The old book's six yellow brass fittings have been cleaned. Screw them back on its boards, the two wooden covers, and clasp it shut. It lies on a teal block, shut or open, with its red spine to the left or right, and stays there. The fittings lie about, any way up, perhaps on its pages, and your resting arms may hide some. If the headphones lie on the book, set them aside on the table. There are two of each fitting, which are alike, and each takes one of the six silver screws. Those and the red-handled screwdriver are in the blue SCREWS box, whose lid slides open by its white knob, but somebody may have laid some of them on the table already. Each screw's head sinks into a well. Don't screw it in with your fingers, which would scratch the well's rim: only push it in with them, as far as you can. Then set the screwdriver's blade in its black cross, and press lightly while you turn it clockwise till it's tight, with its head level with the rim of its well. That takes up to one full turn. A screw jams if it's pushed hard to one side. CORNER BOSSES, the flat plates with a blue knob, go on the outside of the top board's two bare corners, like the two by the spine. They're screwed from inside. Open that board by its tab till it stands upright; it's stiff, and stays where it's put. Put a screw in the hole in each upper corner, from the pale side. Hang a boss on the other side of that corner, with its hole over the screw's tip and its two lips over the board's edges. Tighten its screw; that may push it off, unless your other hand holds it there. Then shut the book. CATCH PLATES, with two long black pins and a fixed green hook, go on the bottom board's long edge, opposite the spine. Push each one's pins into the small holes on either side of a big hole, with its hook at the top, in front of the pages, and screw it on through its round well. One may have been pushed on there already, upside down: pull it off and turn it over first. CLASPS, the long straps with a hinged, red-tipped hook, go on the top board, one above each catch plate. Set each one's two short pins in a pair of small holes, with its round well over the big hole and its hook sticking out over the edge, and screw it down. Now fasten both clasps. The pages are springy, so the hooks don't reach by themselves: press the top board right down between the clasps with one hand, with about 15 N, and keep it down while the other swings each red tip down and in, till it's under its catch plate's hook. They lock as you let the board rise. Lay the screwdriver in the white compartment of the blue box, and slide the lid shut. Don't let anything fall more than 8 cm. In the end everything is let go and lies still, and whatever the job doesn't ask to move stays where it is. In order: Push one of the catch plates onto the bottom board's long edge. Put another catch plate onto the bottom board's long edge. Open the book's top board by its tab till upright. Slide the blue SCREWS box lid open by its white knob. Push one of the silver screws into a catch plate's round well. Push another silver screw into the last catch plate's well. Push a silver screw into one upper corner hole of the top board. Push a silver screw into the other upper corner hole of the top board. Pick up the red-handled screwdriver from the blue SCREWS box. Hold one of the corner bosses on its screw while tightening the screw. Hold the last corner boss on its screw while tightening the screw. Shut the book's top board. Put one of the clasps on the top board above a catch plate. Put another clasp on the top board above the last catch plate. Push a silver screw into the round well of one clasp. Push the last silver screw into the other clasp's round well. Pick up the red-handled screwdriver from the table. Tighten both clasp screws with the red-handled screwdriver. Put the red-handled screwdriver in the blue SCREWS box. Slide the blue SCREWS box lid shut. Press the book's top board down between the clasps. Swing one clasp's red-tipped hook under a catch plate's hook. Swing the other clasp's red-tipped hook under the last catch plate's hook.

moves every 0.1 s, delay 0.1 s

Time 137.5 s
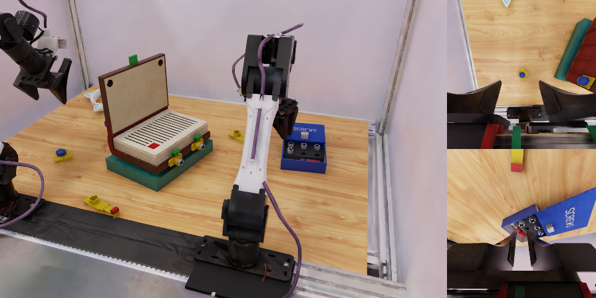C531 R544638496500600503564498577025 L381612504518582555595500468089

hold
hold
hold
hold
hold
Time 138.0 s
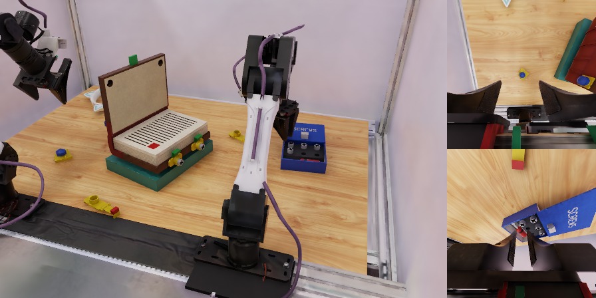C531 R545639495499600502564499577025 L381612504518582555595500468089

hold
R502503500
R505507499501500499500
R506512498
R507513500
R507510503504500498500
R506508505505499498500
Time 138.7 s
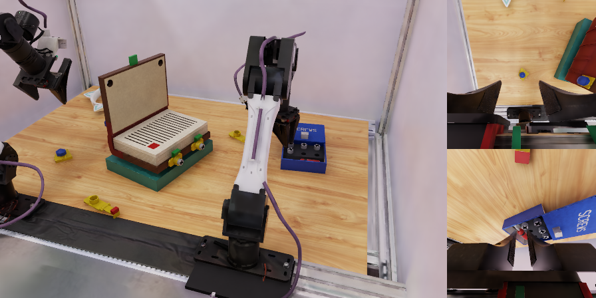C531 R545643493499600499564502577025 L381612504518582555595500468089

R506506505505499498500
R505502506505500498500
R505502506505500499500
R505505505504500499500
R505506504504500499500
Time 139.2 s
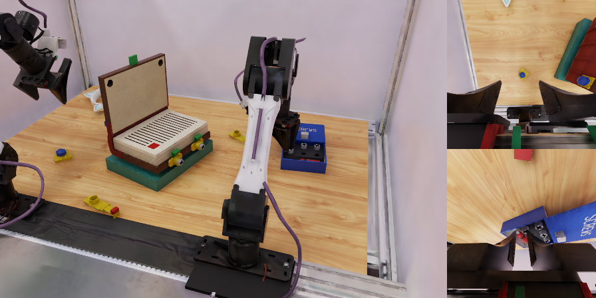C531 R546646492499600499564501577025 L381612504518582555595500468089

R505506504504500499500
R505506504503500499500
R505505504503500499500
R505505504
R505505504
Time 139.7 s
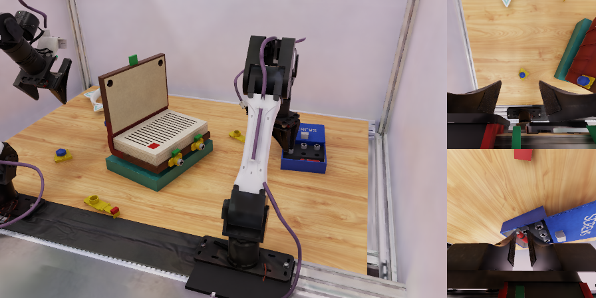C531 R546646492500600500564500577025 L381612504518582555595500468089

R505505504
R505505504
R505505504
R499495506
R493485507502500500500
R494482509
R497480512503500499500
R498485509
R497492504
R496496502
R497496503
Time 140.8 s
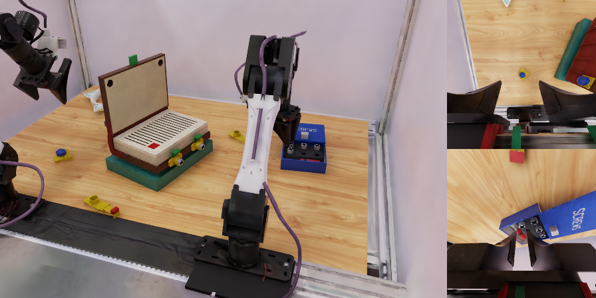C531 R546642494500600502563499577025 L381612504518582555595500468089

R497496504
R497496504
R498496504
R497496504
R498497504
R498499502
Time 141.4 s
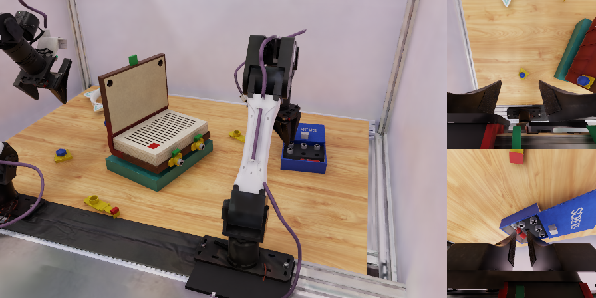C531 R546641495500600502564498577025 L381612504518582555595500468089

hold
hold
hold
R503506497
R504510496500501500500
R505511495
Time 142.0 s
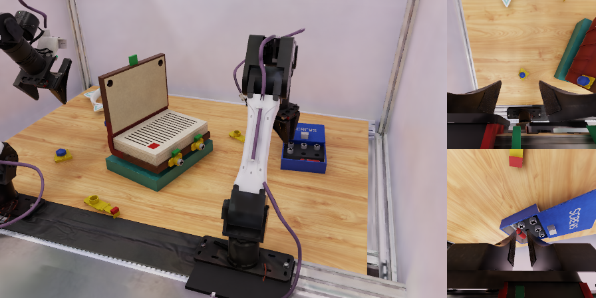C531 R546641495500600503564498577025 L381612504518582555595500468089

R505512496
R505511498
R505508499
R506509498
R507508498
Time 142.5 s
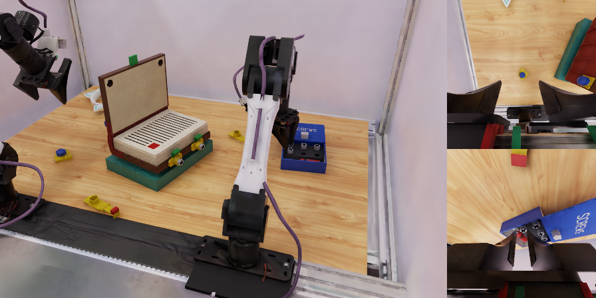C531 R545645494500600502564499577025 L381612504518582555595500468089

R507508497
R507508498
R507507499
R507505498
R507505498
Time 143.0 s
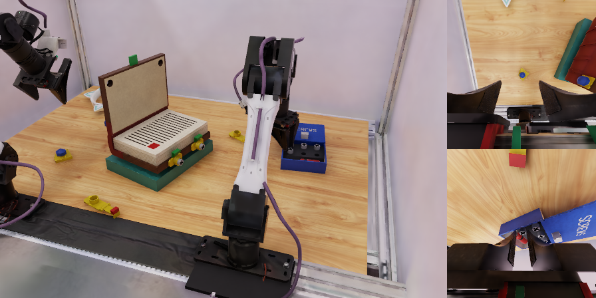C531 R546647494501600502564498577025 L381612504518582555595500468089

R506504497
R506504497
R506504497
R505504497
R503501499
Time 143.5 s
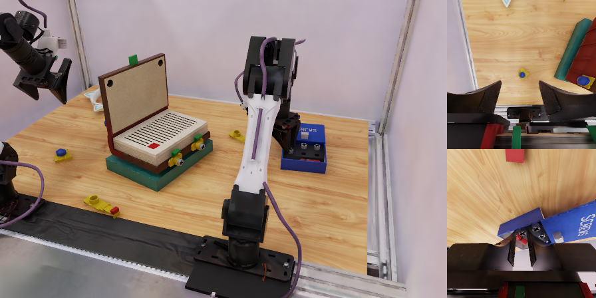C531 R547648493501600502565498576025 L381612504518582555595500468089

hold
R499498502
R499498501
R498498501
R498498501
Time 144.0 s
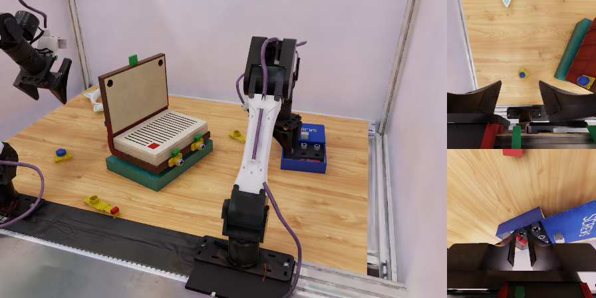C531 R548648493501600502564498577025 L381612504518582555595500468089

R498498501
R498498501
R499498501
R498498501
R499498501
R499498501
R499498500
R499498500
R499498500
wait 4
R500498500500500500475
R500498500500500500475
R500498500500500500484
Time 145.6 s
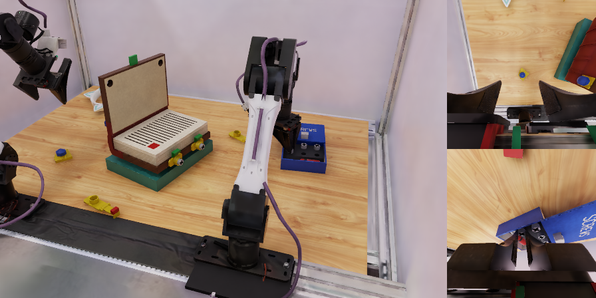C531 R548648493501600502564498577016 L381612504518582555595500468089

R500498500500500500484
R500499500500500500484
R501486501501500500490
R501474503
R501467502
R500465502
R481460503506499507490
R463455505509498514490
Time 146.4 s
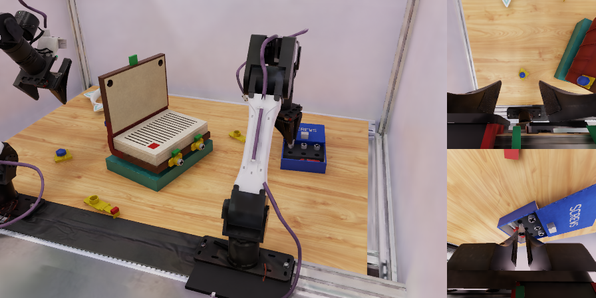C531 R547639495500600505564496577016 L381612504518582555595500468089

R452451506513497519490
R448448510515497521490
R447456510515498523490
R449465510514498524490
R451471510513499524490
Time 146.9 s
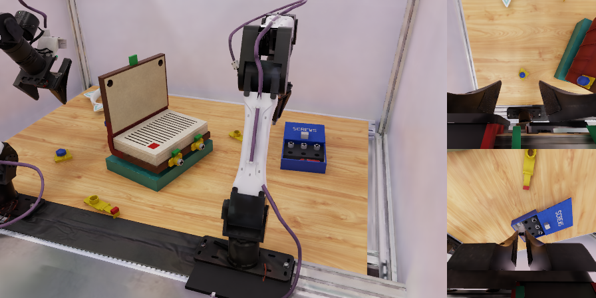C531 R532620497479595522562496579016 L381612504518582555595500468089

R451474510513499525490
R449476510514498525490
R449477512515498525490
R449478515516498525490
R450477518517498525490
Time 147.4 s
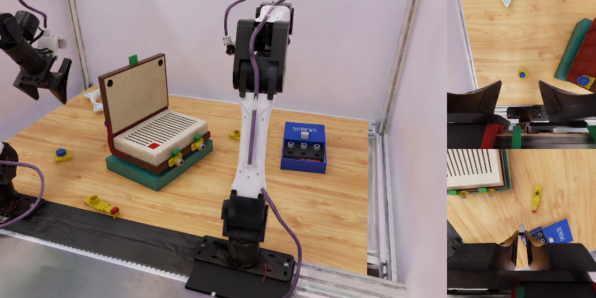C531 R518611497457584533561500579016 L381612504518582555595500468089

R450479520517498525490
R451479521518498525490
R450478522519497525490
R450477522519497526490
R450474523520497526490
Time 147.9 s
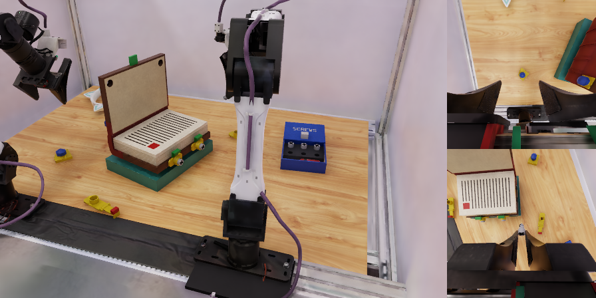C531 R500605500436561546560502580016 L381612504518582555595500468089

R450473524520497525490
R450472524521497525490
R449469525521496524490
R463473521517497519490
R464473524517498518490
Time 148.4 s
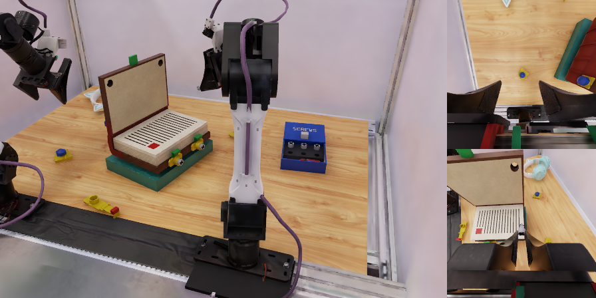C531 R482600504422534553557503582016 L381612504518582555595500468089

R466475524516500518490
R470482520514500515490
R470481518513500514490
R476482518512501512490
R479487518510502511490
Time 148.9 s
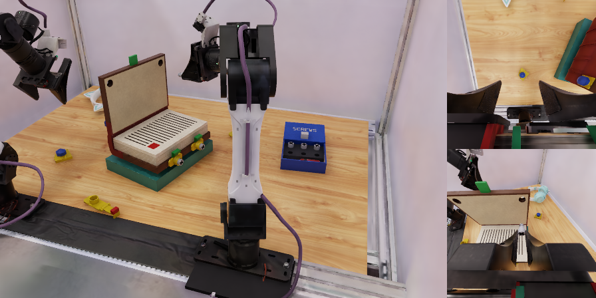C531 R471592508418513555556501583016 L381612504518582555595500468089

R482495517507502510490
R486500516505503508490
R489502515504503507490
R493503514503503505490
R494504515503503504490
